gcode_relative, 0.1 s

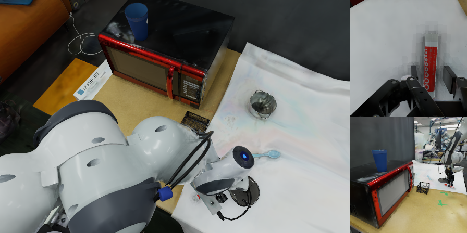R 480 -248 22, -22 7 -97, 27 96 1, 41. Camera 297 -242 955, 35 29 -89, 64 -77 0

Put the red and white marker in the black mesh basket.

G91 G1 X0.0 Y0.0 Z0.0 A0.0 B0.0 C0.0 S42.1
